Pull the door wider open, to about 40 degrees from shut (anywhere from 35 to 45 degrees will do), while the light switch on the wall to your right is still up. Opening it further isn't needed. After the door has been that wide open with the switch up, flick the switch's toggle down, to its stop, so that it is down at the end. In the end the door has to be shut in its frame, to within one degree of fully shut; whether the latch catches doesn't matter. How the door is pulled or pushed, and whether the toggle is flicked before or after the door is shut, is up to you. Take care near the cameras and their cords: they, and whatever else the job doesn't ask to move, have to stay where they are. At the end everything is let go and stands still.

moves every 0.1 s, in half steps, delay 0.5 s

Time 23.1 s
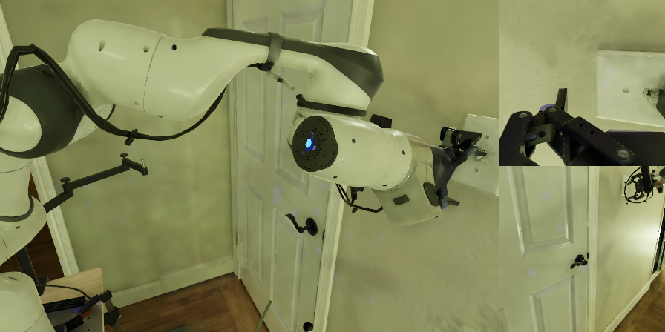C522 R599551361590529533528404509089e432516354

R425490474
R425482480500496496500
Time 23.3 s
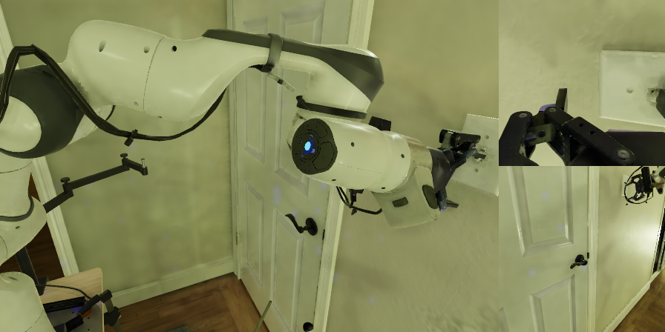C522 R599551361590529533528404509089e432515354

R444484494500494496500
R463488504500494496500
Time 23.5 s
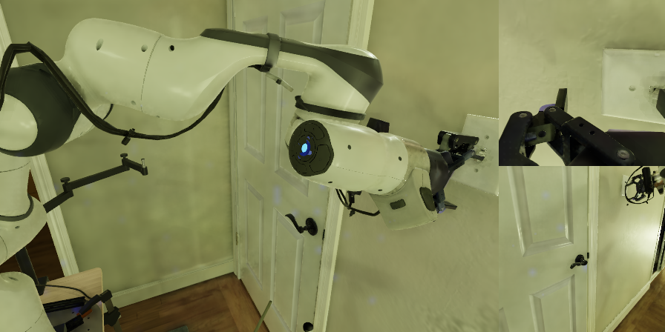C522 R596552359590530532529405509089e430514353

R478494511499492496500
R490496513500492496500
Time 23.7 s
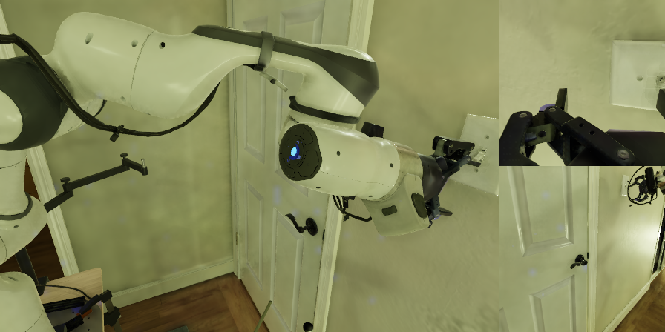C522 R592553356590531531530405509089e427512353

R496496510500494496500
R497494510500494494500
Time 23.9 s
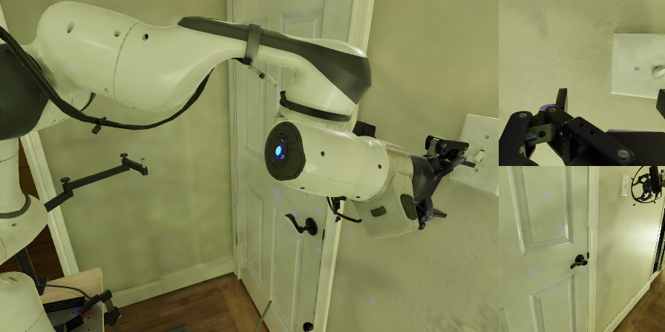C522 R587551354590531530529405508089e422509353

R498494505500496494500
R499494503
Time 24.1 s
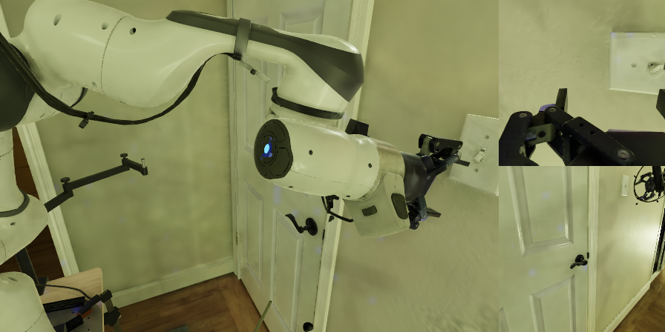C522 R586551354590531530530405508089e421508353

R500496500
R501496502
